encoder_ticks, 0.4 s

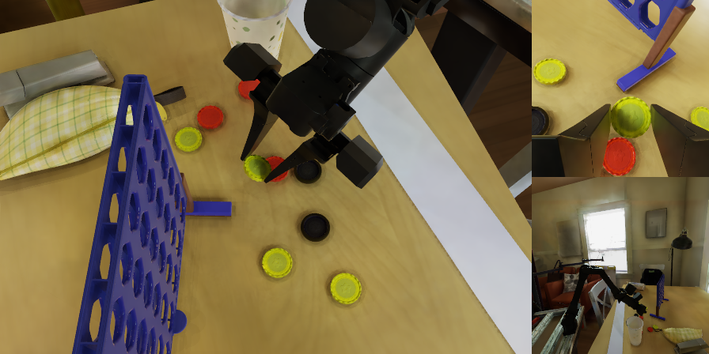R joints 6 114 52 20 9 -9, 474 24 49, 75 -7 -65, 10 -97 22, 29. Camera 645 225 532, -30 -34 -89, -75 67 0
2117,3340,2642,2275,2147,1943,29

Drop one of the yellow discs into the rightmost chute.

2128,3336,2648,2355,2173,1909,25
